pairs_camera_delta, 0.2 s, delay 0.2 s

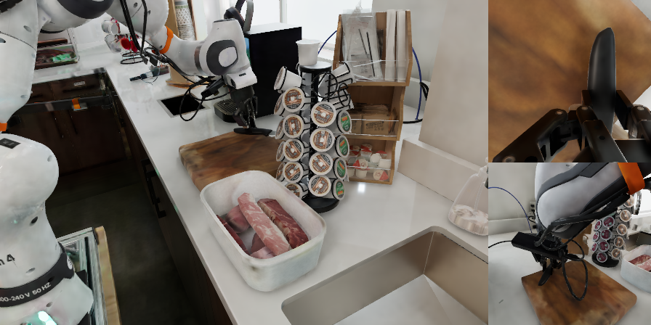R 21 -114 1082, 22 82 54, 43 -57 70, 29. Camera 512, -8 -86 -50

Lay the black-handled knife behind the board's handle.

position x=+48 y=-31 z=+54 rotation rx=+7.8 ry=+15.2 rz=+7.3 grip=-29
